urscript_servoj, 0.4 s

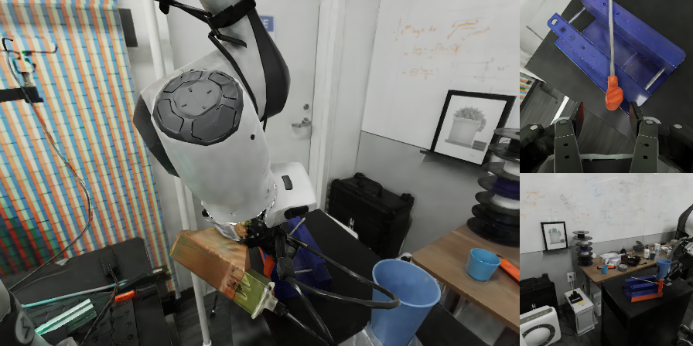R joints 38 -6 -39 -162 89 161 -114, 393 16 124, 37 38 -85, 47 -86 -18, 50. Camera 214 -310 446, 42 81 -41, 88 -47 -2
servoj([0.6562, -0.1035, -0.6778, -2.8199, 1.5603, 2.8154, -1.9861])
rq_move(113)

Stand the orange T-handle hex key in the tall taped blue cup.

servoj([0.6697, 0.0186, -0.6788, -2.7476, 1.6901, 2.7388, -2.0934])
rq_move(114)
